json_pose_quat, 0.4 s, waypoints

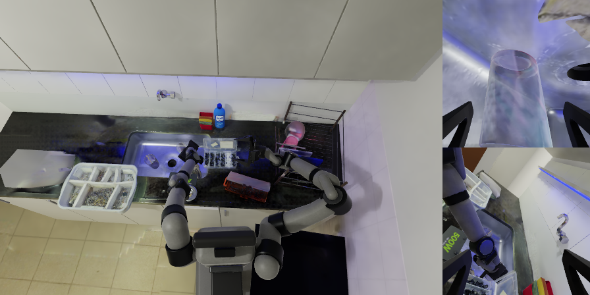R 415 -63 313, 17 98 -3, 77 -12 63, 88. L 621 229 -71, 46 42 -78, -79 60 -14, 87. Camera -92 -3 1282, 47 0 -88, -4 -100 -2
{"right": {"position": [0.415, -0.063, 0.313], "rotation": [0.245, -0.364, -0.617, -0.654], "gripper": 0.088}, "left": {"position": [0.621, 0.229, -0.071], "rotation": [0.319, -0.442, 0.834, 0.083], "gripper": 0.087}}

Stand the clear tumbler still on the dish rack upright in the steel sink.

{"right": {"rotation": [0.245, -0.364, -0.616, -0.654], "gripper": 0.090}, "left": {"position": [0.628, 0.241, -0.016], "rotation": [0.338, -0.445, 0.825, 0.082], "gripper": 0.088}}
